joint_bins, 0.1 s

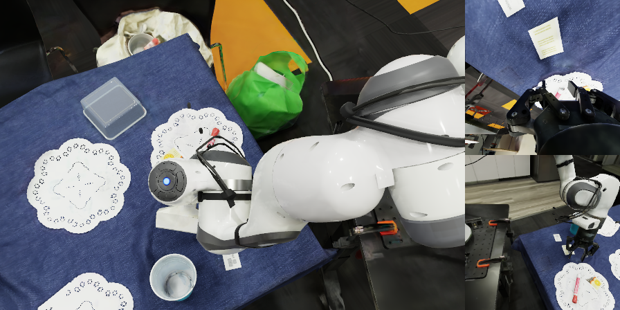R joints 37 52 -37 -117 21 148 97, 522 -86 56, -17 -32 -93, 94 -32 -6, 56. Camera 515 322 1090, -6 -42 -91, -99 15 0

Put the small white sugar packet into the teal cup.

113 121 149 121 137 142 108 161
